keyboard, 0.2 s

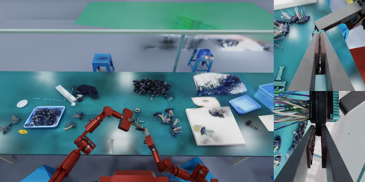R 77 1061 538, -27 9 96, -32 -95 0, 7. L 21 1033 553, 79 60 -12, -19 5 -98, 1. Camera 1259, 0 74 67, 100 0 0

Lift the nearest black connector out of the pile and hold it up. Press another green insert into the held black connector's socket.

R> x7 L> d2 f5 s1 x1
